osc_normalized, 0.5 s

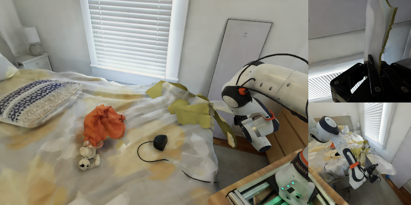R 544 -306 15, 94 -35 0, 8 22 -97, 7. Camera -68 646 712, 75 -35 -56, -40 -91 4

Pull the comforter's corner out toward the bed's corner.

[0.000, 0.003, -0.001, 0.000, -0.001, 0.000, 1.00]
